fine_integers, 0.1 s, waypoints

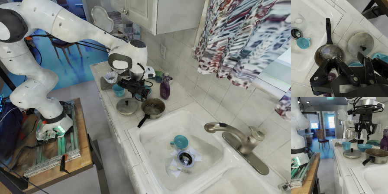R 493 -181 161, 0 7 -100, -59 80 6, 55. Camera 276 -752 739, 31 66 -68, 91 -42 0
49300,-18058,16120,-9717,29678,1037,5477

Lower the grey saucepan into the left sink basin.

50218,-21459,14992,-9848,29484,1186,5455
